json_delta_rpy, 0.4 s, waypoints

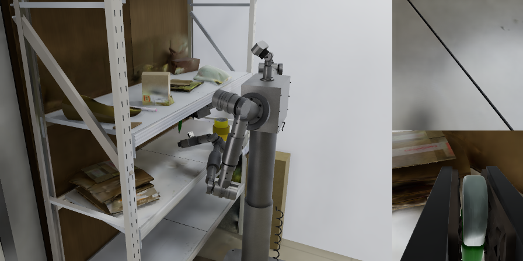R 451 -69 267, 63 75 -23, 76 -65 -5, 7. L 395 -19 137, 74 -53 -42, -58 -82 1, 78. Camera -350 1654 881, 35 -87 -34, -93 -38 0

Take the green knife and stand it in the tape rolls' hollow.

{"right": {"position": {"x": 1.1, "y": -3.5, "z": 8.1}, "rotation": {"roll": -1.0, "pitch": -3.1, "yaw": -1.0}, "grip": 0.05}, "left": {"position": {"x": -3.2, "y": 2.1, "z": 9.9}, "rotation": {"roll": 0.0, "pitch": -0.3, "yaw": -0.1}}}
